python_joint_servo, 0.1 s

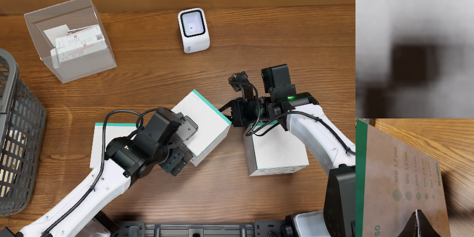R joints 10 93 55 -29 -49 0, 311 -62 137, 13 79 -60, 44 -59 -68, 0. L joints -38 71 48 -41 2 7, 223 61 139, 32 -31 -90, -72 -69 -1, 79. Camera 30 24 915, 33 3 -94, -1 -100 -4
right.servo_j([0.183, 1.629, 0.958, -0.510, -0.858, -0.008])
right.gripper.move(0.000)
left.servo_j([-0.668, 1.246, 0.843, -0.716, 0.040, 0.128])
left.gripper.move(0.079)

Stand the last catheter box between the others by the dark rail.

right.servo_j([0.219, 1.783, 1.146, -0.754, -1.066, -0.020])
left.servo_j([-0.800, 1.176, 0.831, -0.638, -0.129, -0.206])
left.gripper.move(0.080)
